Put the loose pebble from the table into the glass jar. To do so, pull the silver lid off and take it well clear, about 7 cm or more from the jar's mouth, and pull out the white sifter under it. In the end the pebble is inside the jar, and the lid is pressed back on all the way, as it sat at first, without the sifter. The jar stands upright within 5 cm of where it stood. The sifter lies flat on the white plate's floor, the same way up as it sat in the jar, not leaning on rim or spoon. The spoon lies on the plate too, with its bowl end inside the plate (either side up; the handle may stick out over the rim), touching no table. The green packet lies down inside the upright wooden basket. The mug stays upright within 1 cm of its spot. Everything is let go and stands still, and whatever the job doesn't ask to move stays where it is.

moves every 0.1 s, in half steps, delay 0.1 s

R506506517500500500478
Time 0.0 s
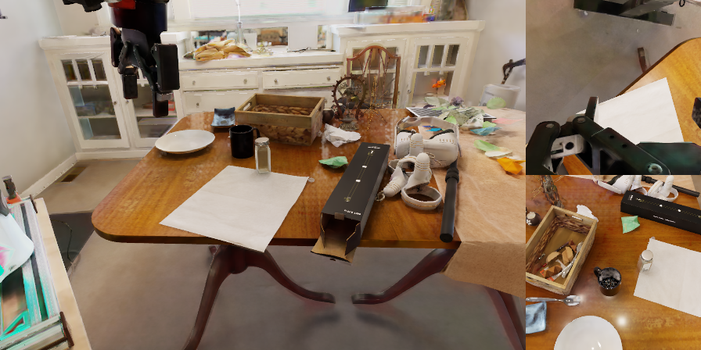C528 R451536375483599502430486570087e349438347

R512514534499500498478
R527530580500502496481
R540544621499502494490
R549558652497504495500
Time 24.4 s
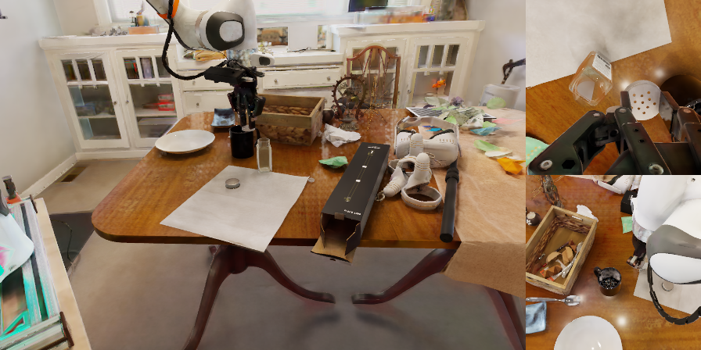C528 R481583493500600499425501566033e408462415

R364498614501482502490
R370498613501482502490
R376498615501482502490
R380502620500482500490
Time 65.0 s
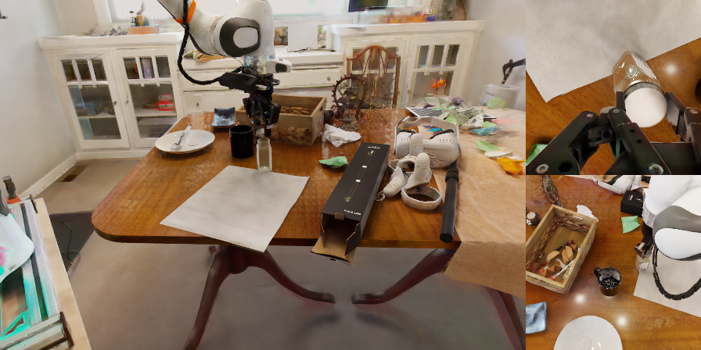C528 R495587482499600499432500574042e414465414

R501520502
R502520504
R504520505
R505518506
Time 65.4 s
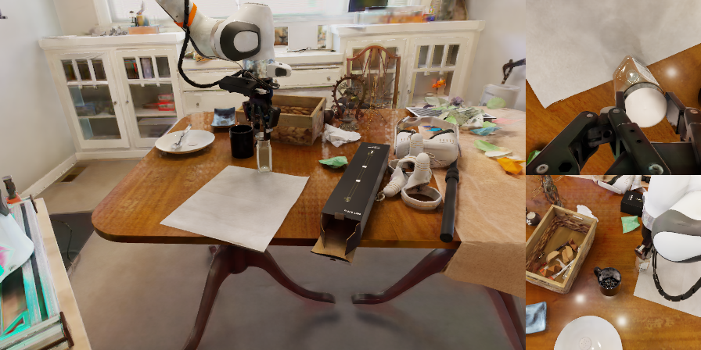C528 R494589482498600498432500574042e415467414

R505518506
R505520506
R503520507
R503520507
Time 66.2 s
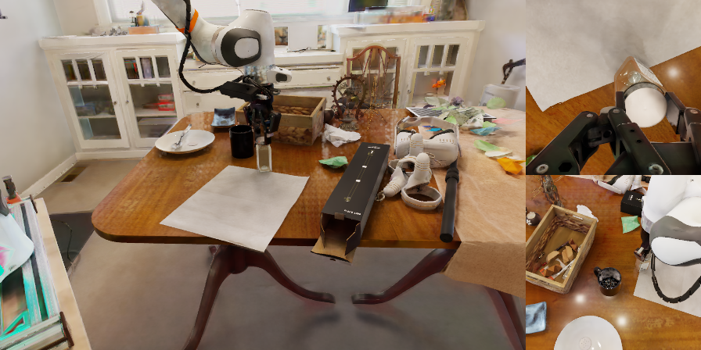C528 R495592482499600498432501574042e415468415

R501510506
R500510504
R500510504
R499508503
R496508502
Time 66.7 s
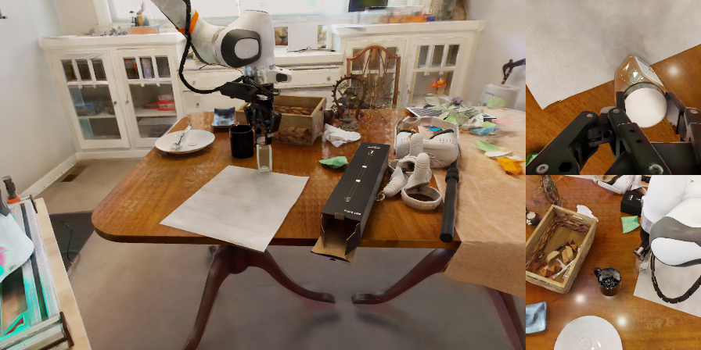C528 R495593482500600499432501574042e415468415

R496508500
R496508500
R495508498
R495508498
R495504498501500502522
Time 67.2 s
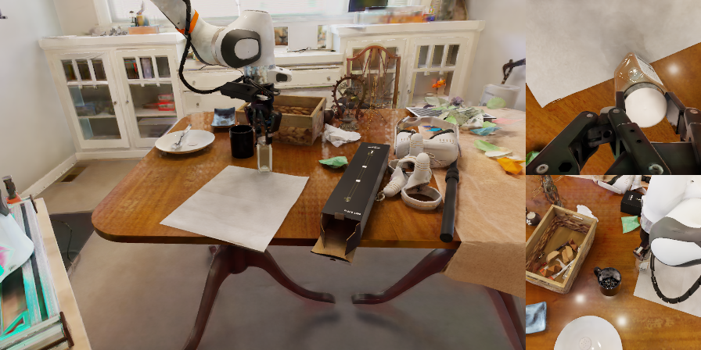C528 R496593483500600499432501574042e415469416

R495500498501500502522
R495500498501500502522
R495496498501500502516
R496470500504498498507
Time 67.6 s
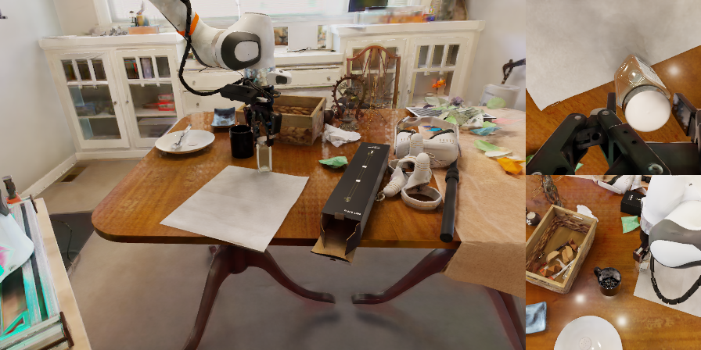C528 R495594482500600499432501574060e416469416

R496444502505494497500
R512426501506490495500
R523412498506486495500
R570418493510478493500
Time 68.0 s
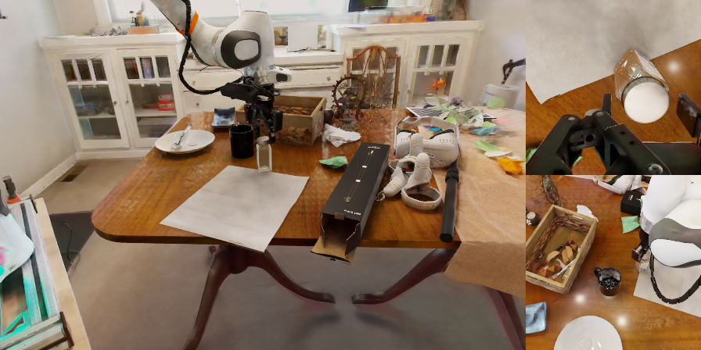C528 R497592484502600501432501573064e416469415

R613430490511474490500
R652458489515464486460
R676482493521456483460
R686520499527442478460
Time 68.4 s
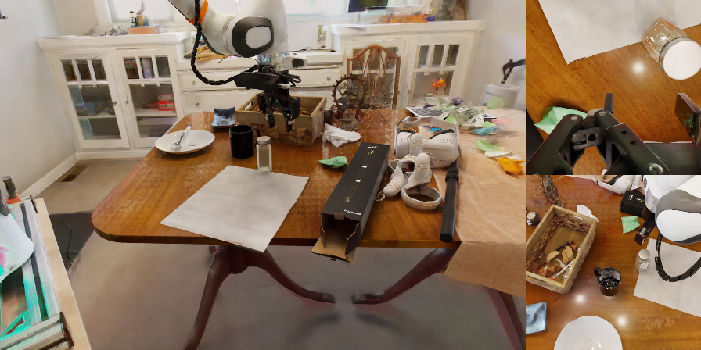C528 R511583482508599507423502564057e420469411

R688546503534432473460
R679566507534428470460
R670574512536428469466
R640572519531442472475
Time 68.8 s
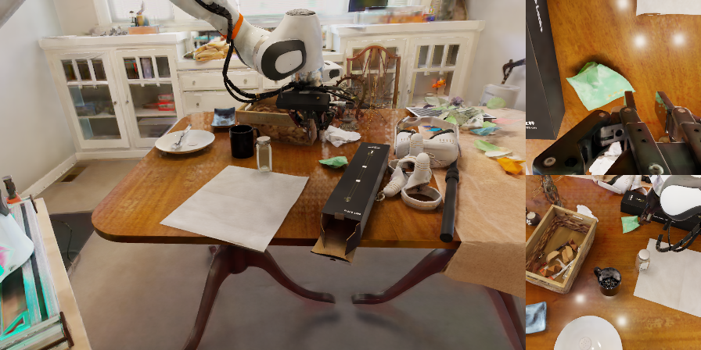C528 R536592479515596524407505538021e433483405

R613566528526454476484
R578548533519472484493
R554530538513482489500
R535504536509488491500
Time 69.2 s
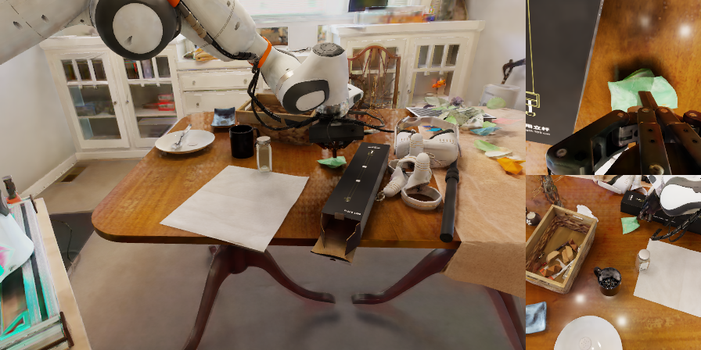C528 R550605479517591537402510520000e443502400

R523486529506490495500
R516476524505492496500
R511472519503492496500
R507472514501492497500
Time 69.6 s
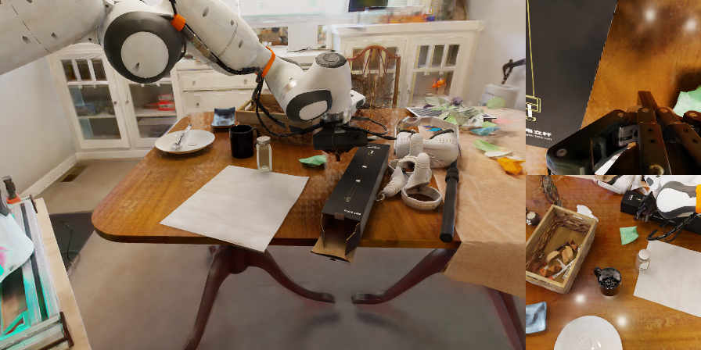C528 R553608481519590539403512519000e444510401

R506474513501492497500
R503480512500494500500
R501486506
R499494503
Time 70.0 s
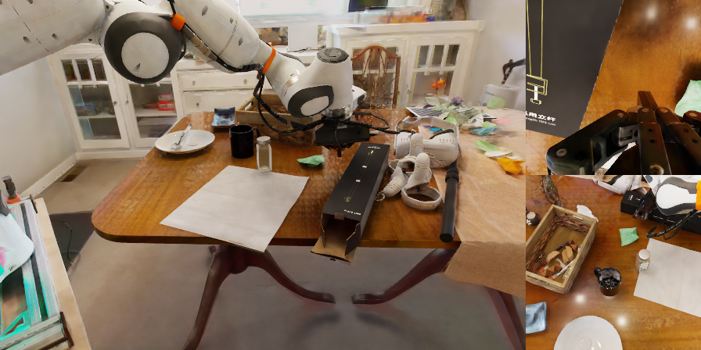C528 R553605483519590540402513516000e443510401

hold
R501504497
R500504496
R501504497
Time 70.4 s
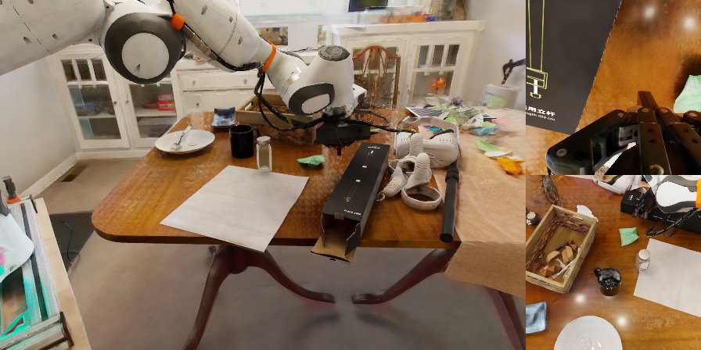C528 R553605483518590541402512515000e443510402

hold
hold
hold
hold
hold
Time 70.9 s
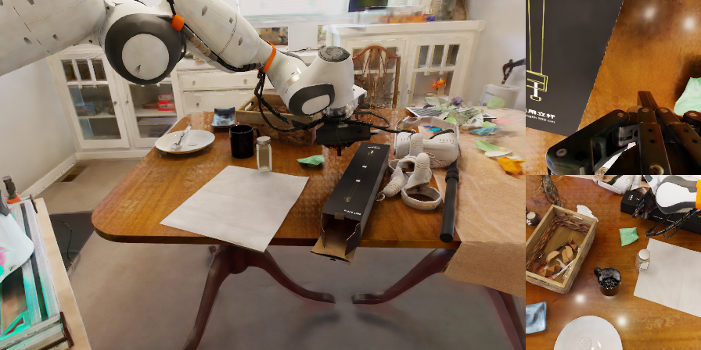C528 R553605483518590540402513515000e443510402

hold
R484496499503496501540
R471494499505490502540
R437496499511478504540
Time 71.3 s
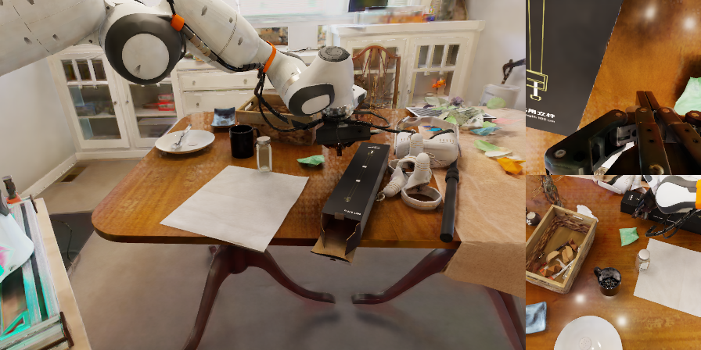C528 R553605483518590540402513515007e443510401

R408496498517470507540
R395500495517468507540
R393502489515468508540
R407500491512474506540
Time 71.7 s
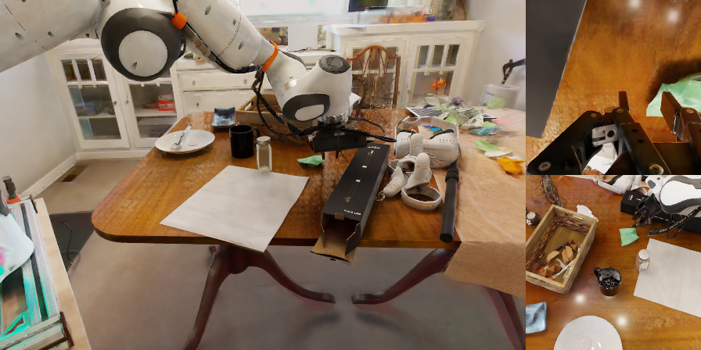C528 R544608483508587549400508502045e445506397

R422496495508480503535
R445490497504488500527
R460484499504492498518
R470480501504494498510
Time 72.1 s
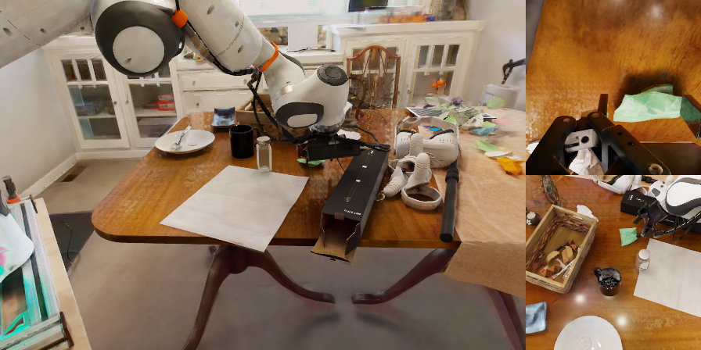C528 R537610483503585552400506495078e446503393

R476478501
R478478500
R479480499
R475486499
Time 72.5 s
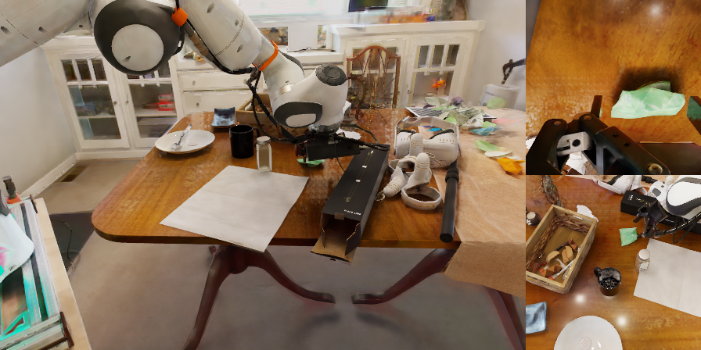C528 R537609483504584553400508494080e446501392

R470500497
R468514498
R472522498
R484520499
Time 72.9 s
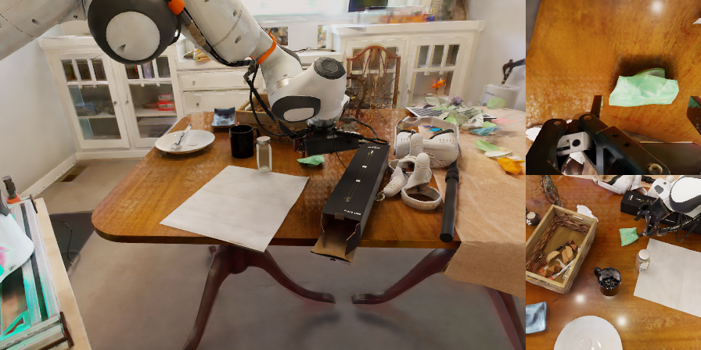C528 R535606483503584554401508493080e446498390

R494512501
R503504501
R507500501
R508498503
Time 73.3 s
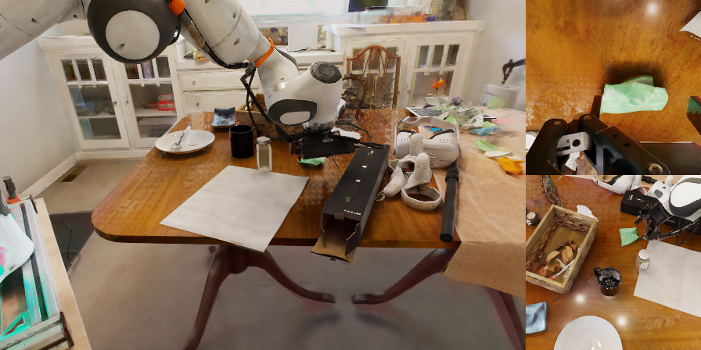C528 R533608482502585553400507493080e446497390

R508498503
R506498504
R506498504
R506500504
R504500505
R502502504
R502504504
R500504504
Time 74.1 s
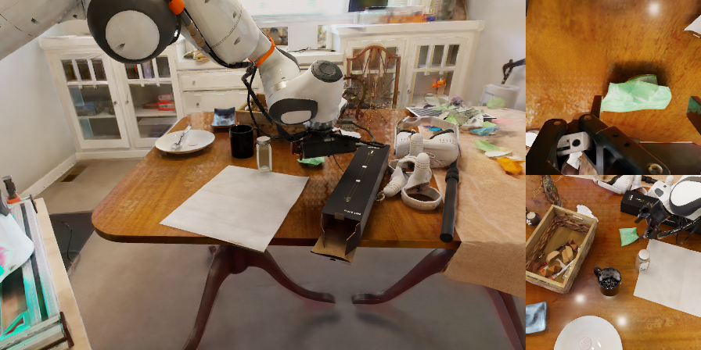C528 R534607482503584553401507493080e446497390

R499504503
R499504503
R499504503
R499504503
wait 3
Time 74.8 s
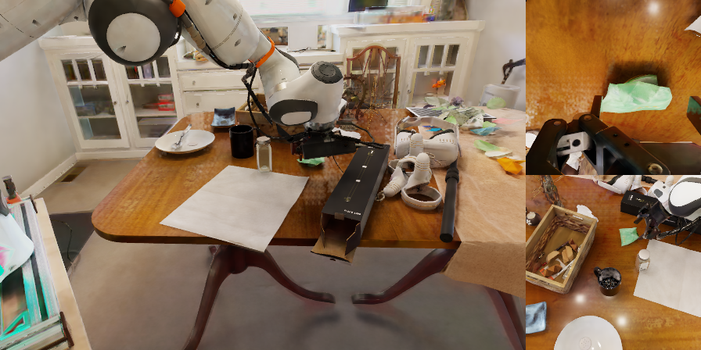C528 R534608483502584554401507493080e446498391

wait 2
R501512502498502501500
R501526506
R502534508498504501500
R502538508
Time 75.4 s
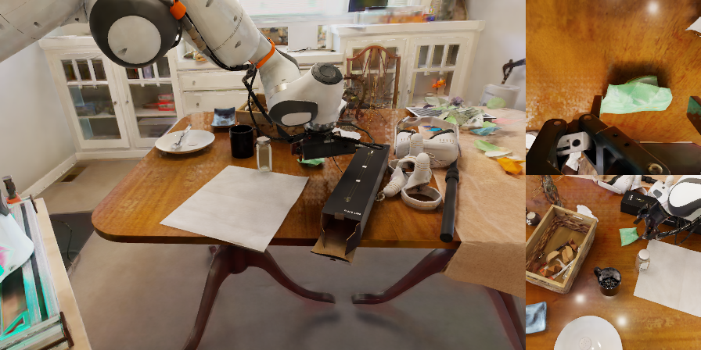C528 R533610484502584554400507493080e446500391

R505536506
R509532505
R512520501
R511512499
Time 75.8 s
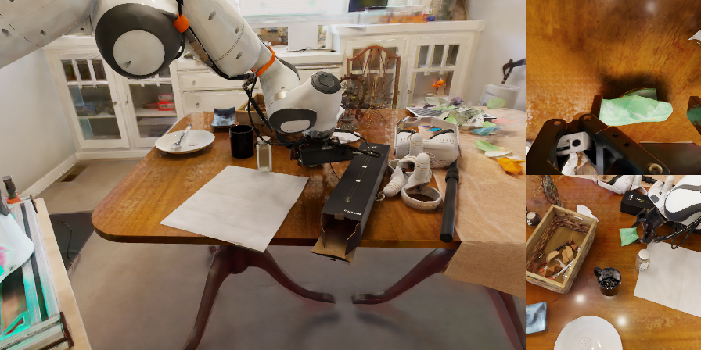C528 R533614485501584554400506493080e446503392

R510506497
R509504496
R509502496
R507504497
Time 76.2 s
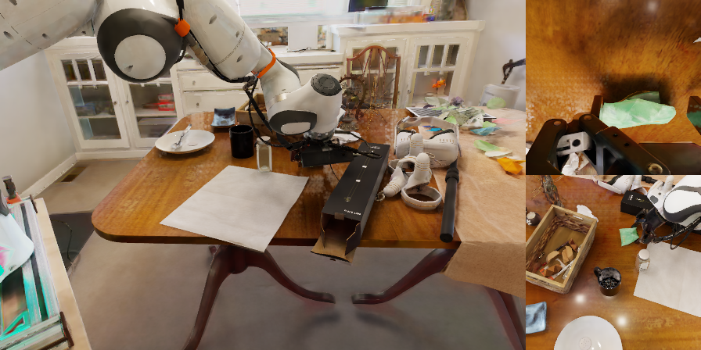C528 R533614485501584554400506494080e446504393

R505504497496504497460
R504502498499504498460
R504502498499504498460
R501500497500502500460
